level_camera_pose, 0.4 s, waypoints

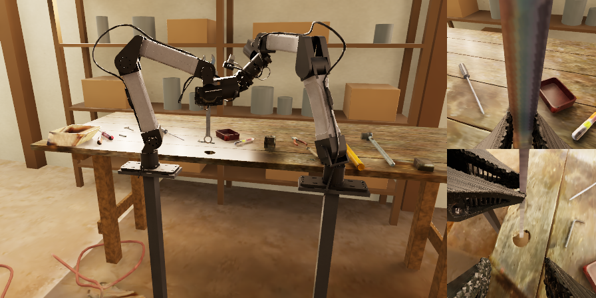R 27 187 1265, -70 71 -4, -5 1 100, 43. L -59 210 1255, -7 27 96, 100 3 6, 18. Camera 435, 0 32 95, 100 0 0
R507547566430571496495501600043 L485552564493527596600503506018

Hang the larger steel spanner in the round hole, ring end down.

R507547566430571496495501600042 L487561564494528596600503506000
